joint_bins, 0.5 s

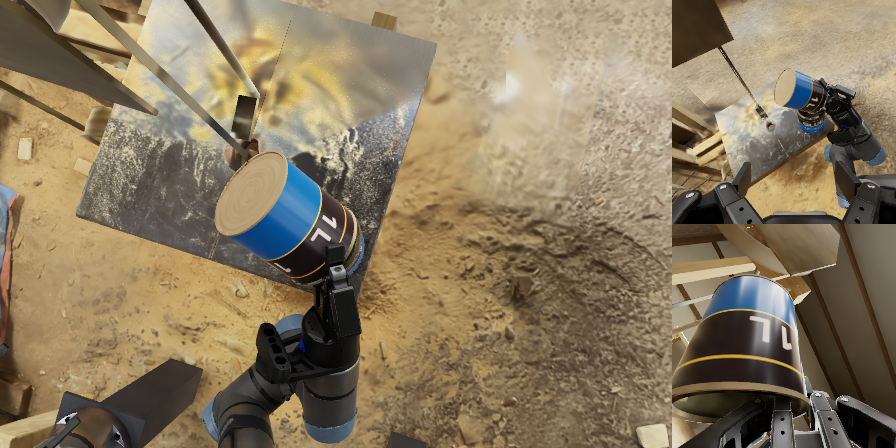R joints -32 -124 -122 111 54 -93, 503 -45 891, 80 17 57, -40 -56 73, 16. L joints -75 -54 -90 -97 70 42, 324 154 1081, 54 -21 -82, -51 -85 -12, 87. Camera 554 -102 1620, -3 8 -100, 29 -95 -9

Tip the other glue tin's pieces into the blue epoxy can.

140 125 147 161 93 139 0 128 128 128 128 128 128 255
